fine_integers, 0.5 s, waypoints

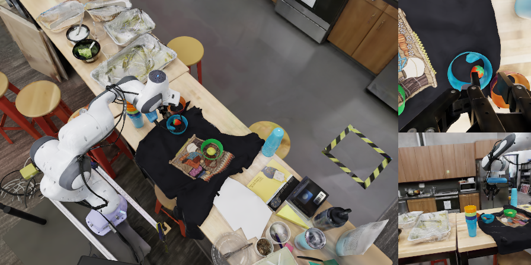R 475 46 255, 4 10 -99, 26 96 11, 29. Camera 19 -553 1449, 36 29 -89, 64 -77 1
47480,4607,25490,4141,30818,1603,2882

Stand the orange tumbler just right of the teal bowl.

41299,19580,28040,4462,30846,1872,2961
